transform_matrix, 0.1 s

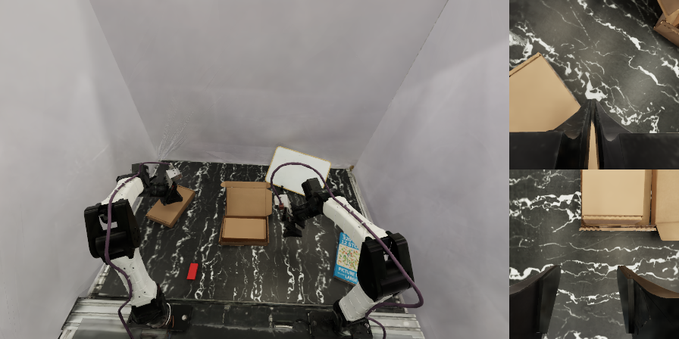R 296 -118 137, -3 73 -68, 100 2 -2, 65. L 419 330 120, 41 -69 -59, -81 -57 10, 2. Camera -104 6 887, 68 0 -73, 3 -100 3
right matrix: -0.003 1.000 -0.031 0.296 0.682 0.024 0.731 -0.118 0.731 -0.019 -0.682 0.137; gripper: 0.065
left matrix: 0.406 -0.815 0.413 0.419 -0.444 -0.571 -0.690 0.330 0.799 0.097 -0.594 0.120; gripper: 0.002

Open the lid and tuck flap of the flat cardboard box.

right gripper: 0.066
left matrix: 0.591 -0.657 0.468 0.430 -0.395 -0.741 -0.542 0.380 0.703 0.135 -0.698 0.100; gripper: 0.001
